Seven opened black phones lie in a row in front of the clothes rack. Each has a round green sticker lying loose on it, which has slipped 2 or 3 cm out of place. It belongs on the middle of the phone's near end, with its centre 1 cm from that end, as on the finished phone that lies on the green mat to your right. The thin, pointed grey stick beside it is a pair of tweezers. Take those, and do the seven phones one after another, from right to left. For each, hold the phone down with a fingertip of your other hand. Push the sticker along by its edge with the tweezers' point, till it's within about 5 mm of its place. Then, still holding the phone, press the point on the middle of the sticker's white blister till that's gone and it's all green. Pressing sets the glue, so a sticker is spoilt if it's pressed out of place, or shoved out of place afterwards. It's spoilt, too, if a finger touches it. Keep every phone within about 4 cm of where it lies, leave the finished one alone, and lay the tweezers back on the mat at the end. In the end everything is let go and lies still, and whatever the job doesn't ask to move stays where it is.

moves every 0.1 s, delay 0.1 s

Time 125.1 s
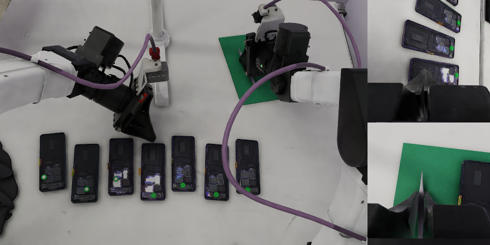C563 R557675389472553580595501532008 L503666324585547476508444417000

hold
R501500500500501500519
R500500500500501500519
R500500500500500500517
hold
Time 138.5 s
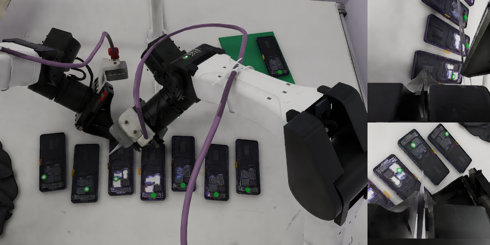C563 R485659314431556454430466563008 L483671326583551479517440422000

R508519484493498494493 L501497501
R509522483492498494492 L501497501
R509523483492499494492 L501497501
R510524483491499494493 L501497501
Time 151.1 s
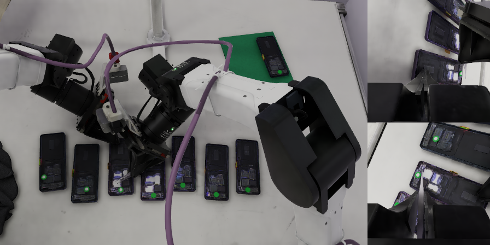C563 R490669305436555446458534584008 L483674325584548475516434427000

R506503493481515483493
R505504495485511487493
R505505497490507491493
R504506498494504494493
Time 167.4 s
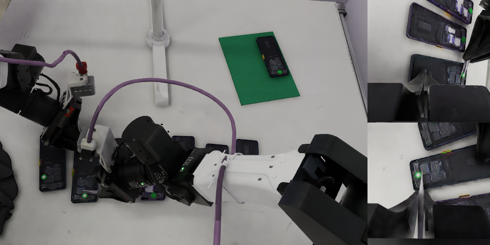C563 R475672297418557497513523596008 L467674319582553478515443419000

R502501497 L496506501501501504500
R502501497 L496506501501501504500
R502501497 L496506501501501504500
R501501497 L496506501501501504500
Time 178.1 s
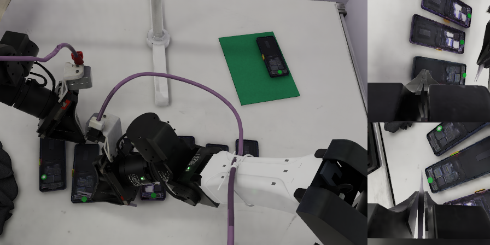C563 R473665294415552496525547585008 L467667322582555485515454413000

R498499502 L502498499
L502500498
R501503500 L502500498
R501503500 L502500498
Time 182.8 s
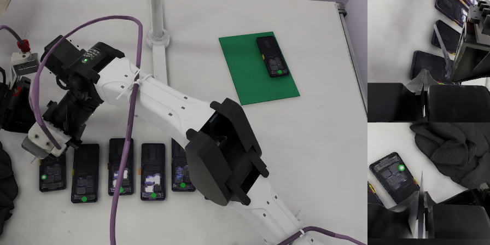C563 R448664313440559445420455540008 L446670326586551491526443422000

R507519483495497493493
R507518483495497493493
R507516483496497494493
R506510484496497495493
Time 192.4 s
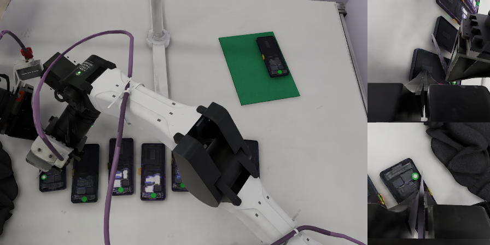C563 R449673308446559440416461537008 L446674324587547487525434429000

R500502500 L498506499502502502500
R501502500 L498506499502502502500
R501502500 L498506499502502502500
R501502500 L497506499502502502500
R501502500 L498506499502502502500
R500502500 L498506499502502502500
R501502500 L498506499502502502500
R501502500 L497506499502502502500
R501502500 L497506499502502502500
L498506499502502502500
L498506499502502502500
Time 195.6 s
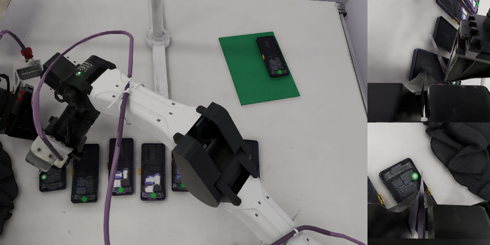C563 R448673308446559440416461538008 L446674324588546487525434429000

R505488502497504497493
R505488502498503498493
R505488502498502498493
R505488502
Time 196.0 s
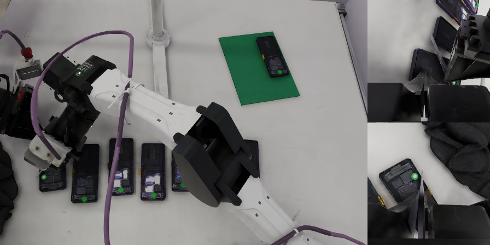C563 R448673308445559440416462540008 L446674324588546487525434429000

R505488502
R504488502
R503488501
R502489501
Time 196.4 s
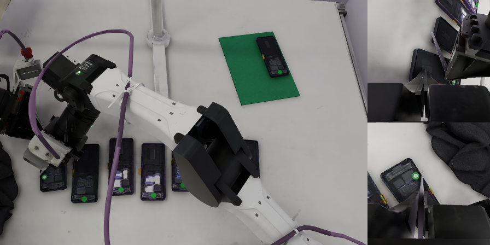C563 R449673308447560440416465540008 L446674324588546487524433429000

R500490501
R499490501
R498490502
R497491501500500503493
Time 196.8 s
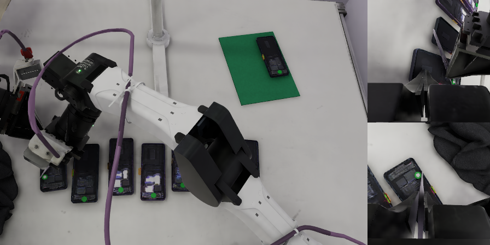C563 R451673308447560440415467542008 L446674324588546487524433429000

R495491501501500504493
R493491501502499505493
R492492501502499505493
R493492501502499505493
R493492501502499505493
R494492500502499504493
R496495500499501501493
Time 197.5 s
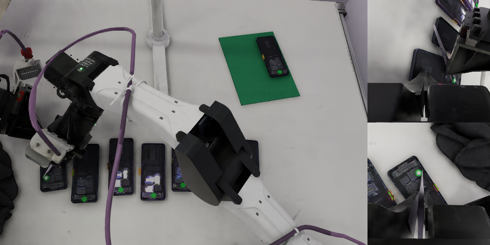C563 R452673309448561440415469542008 L446674324588546487524433429000

R499497499497504498493
R502499497495505495493
R504501497493506493493
R505502497494505493493
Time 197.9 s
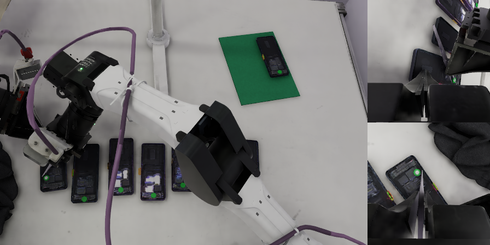C563 R451673309447561441416471545008 L446674324588546487524433429000

R505501496492507492493
R506501496491509490493
R506501496490510489493
R506501495490510488493
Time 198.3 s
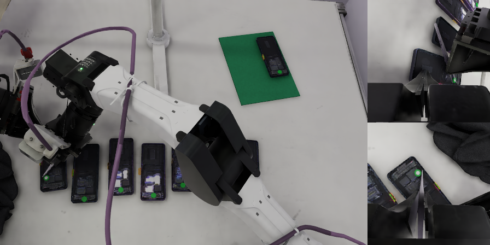C563 R452673309447560441417478551008 L446674324588546487524434429000

R506501496491509489493
R506501496492508491493
R505501496494505493493
R504501497496503495493
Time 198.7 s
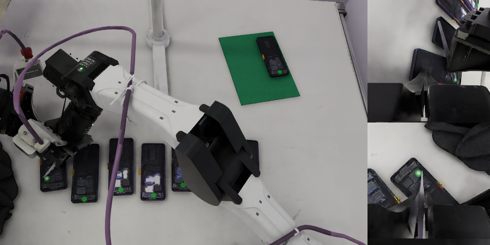C563 R452673308447560441420487559008 L446674324588546487524434429000

R504501497497502496493
R504501497497501497493
R504501497498501497493
R503501498498501497493
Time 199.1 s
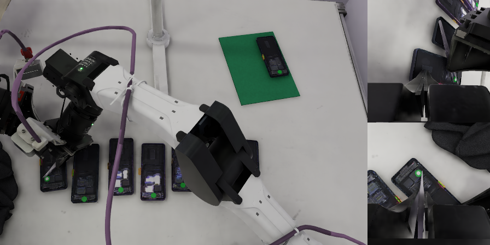C563 R452673308447560441421490561008 L446674324588546487524434429000

R503501498498501497493
R503501498
R502501498
hold
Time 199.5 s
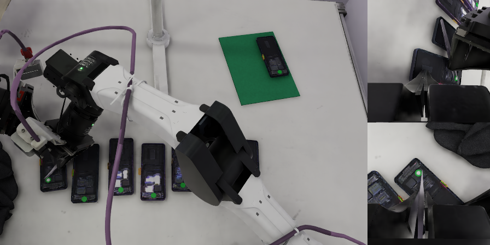C563 R453673308447561440422493562008 L446674324588546487524434429000

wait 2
R502501499499500499493
R503501497498501497493
R505501497497502496493
R505501497497502496493
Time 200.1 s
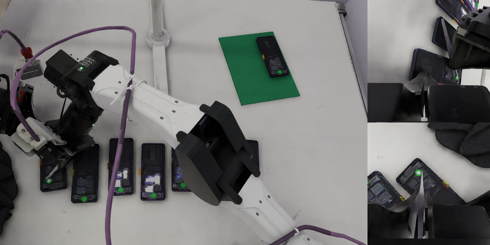C563 R454673307448561440422495562008 L446674324588546487524434429000

R504501497497501497493
R504501497497501497493
R503501498498501498493
hold
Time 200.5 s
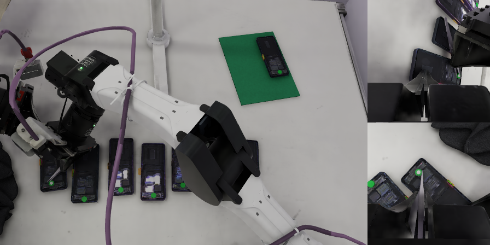C563 R455673306449561439422499563008 L446674324588546487524434429000

hold
hold
R501501499498502498493
R502501498496505495493
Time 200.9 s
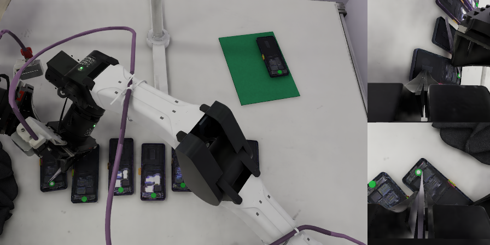C563 R455673306450561439423500564008 L446674324588546487524434429000

R502501498495505494493
R502501498495505494493
R501501499497504496493
R499501500498502498493
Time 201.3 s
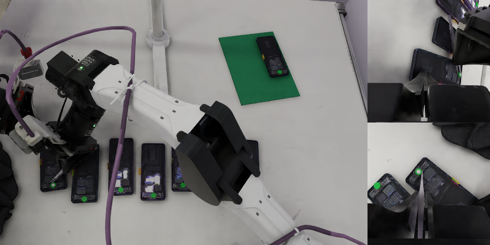C563 R456672306451561439426507567008 L446674324588546487524434429000

R498501501
R497501501
R496501501
R496502501
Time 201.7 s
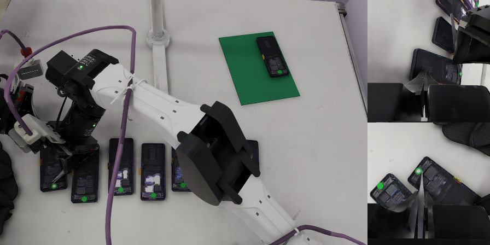C563 R457672306451562439427510568008 L446674324588546487524434429000

R497503500
R498502500
R498501500
hold
hold
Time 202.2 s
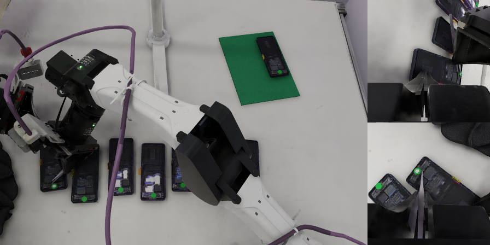C563 R456672306451562439427510568008 L446674324588546487524434429000

hold
hold
R498501501502497504493
R497500502505495506493
R496500503507492509493
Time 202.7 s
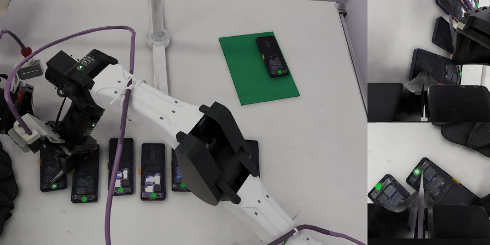C563 R456672306451561438427509568008 L446674324588546487524434429000

R495500505509490510493
R496494504508492509493
R496488504507495508493
R498484503505497506493
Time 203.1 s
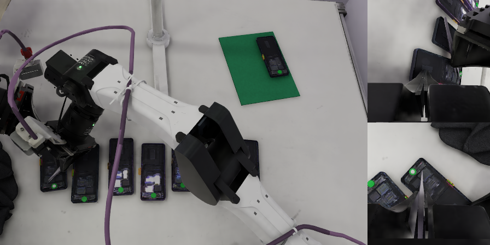C563 R455673307450561439422499563008 L446674324588546487524434429000

R498481502505498505493
R499481502504498504493
R499481502504499504493
R499481502504499504493
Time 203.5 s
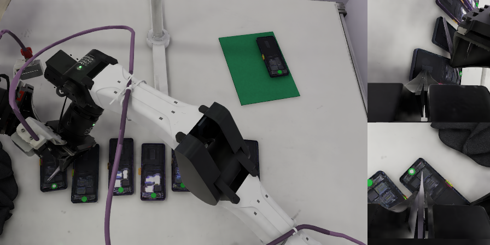C563 R454673307450561439421497562008 L446674324588546487524434429000

R499481502504499504493
R499481501504499503493
R499482501504499503493
R499482501503499503493
R500484501503499503493
R501489501
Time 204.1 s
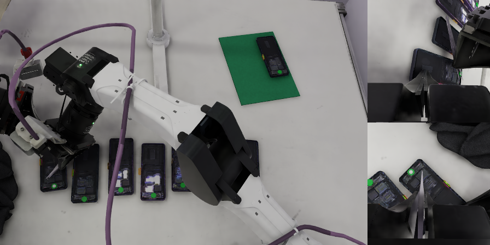C563 R454670307449561439421494561008 L446674324588546487524434429000

R501497500
R502504499
R503508499
R502508499
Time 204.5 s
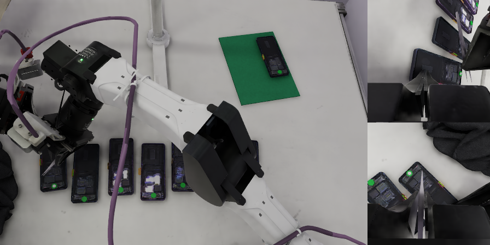C563 R454666308447561441421490560008 L446674324588546487524434429000

R502507499
R501506500
R501505500
R501505500
R500505500
R500505500
R504504498498501496493
R507504496497502493493
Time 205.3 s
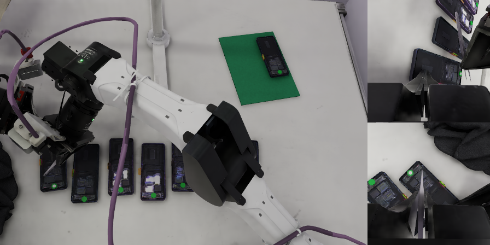C563 R454666307448561440421491560008 L446674324588546487524434429000

R507503496498502493493
R507504496498503493493
R506504496498503493493
R507505494497503492493
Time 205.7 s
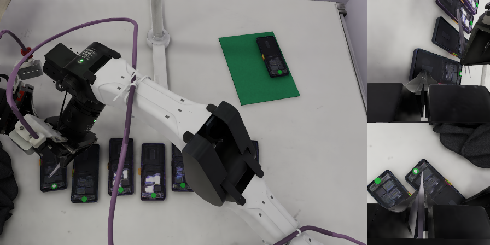C563 R456667307450563440421496561008 L446674324588546487524434429000

R506502494497503493493
R504504494497502494493
R503507494497502495493
R502507495498501496493
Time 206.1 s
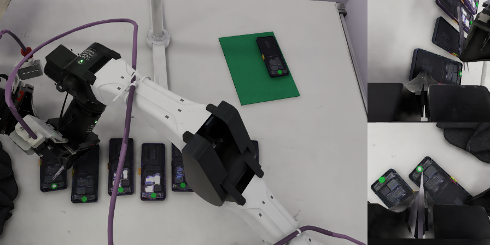C563 R458668306452564440422501563008 L446674324588546487524434429000

R501506495498501496493
R500506496498501497493
R500505496498501497493
R499505496
R499504496
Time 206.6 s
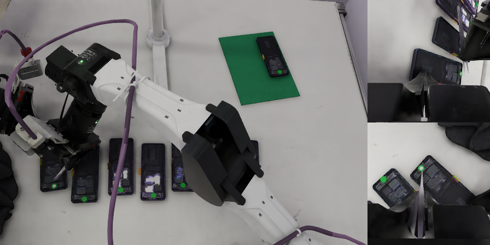C563 R458669306453565440423503563008 L446674324588546487524434429000

R499504497
R499501498
R499498500
R498497500
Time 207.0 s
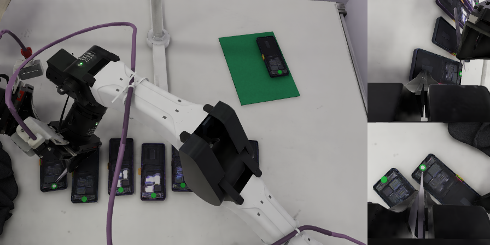C563 R459671306454565439424506564008 L446674324588546487524434429000

R498497500
R498497500
R498497500
R498497500
R498497500
R499498500
R499498500
R498499499501498502493
R497499497501497503493
R497499498501497503493
R498500498501497502493
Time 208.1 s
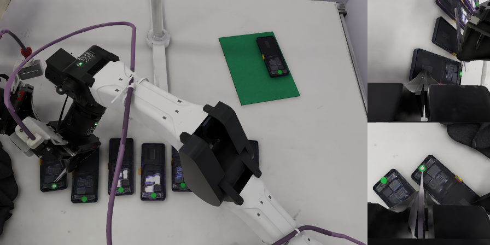C563 R458670306454565439423505564008 L446674324588546487524434429000

hold
hold
R502504499
R502504498
